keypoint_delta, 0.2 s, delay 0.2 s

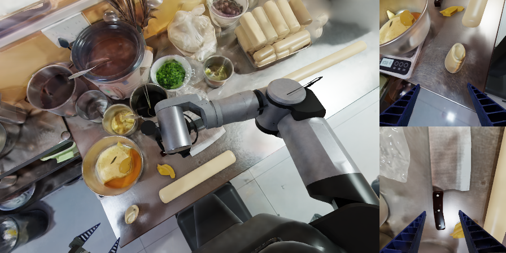R -37 696 101, 6 100 4, 50 0 -86, 60. L -285 692 -216, 34 68 65, 79 16 -59, 84. Camera 772, 0 97 24, 100 0 0

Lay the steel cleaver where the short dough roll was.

R495500509508500492497500510 L500500500503501497496499502
